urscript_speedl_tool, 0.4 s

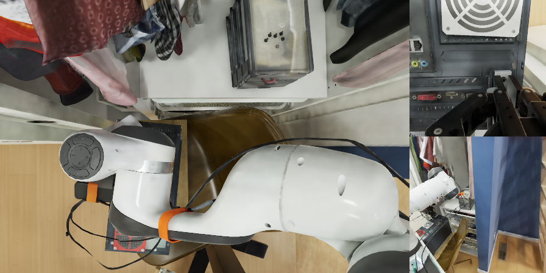R -145 807 -20, 0 100 0, -100 0 10, 13. Camera 731, 8 100 2, 100 -8 0

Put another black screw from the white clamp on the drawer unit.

speedl(in_tool([0.001, 0.000, -0.001, 0.00, 0.00, 0.00]), a=5)
rq_move(218)
